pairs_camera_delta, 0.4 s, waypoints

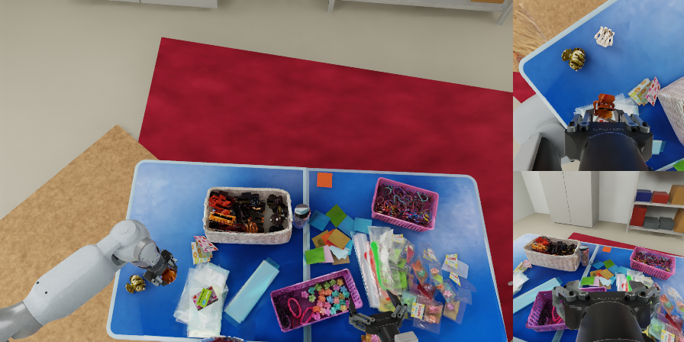R 289 318 1175, -16 -47 87, 98 -18 8, 101. L -248 308 1313, 17 50 85, 55 -76 33, 42. Camera 1434, 2 -44 -90

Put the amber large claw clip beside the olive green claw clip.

L: position x=-92 y=+69 z=-8 rotation rx=+0.1 ry=+3.0 rz=+6.8 grip=-15
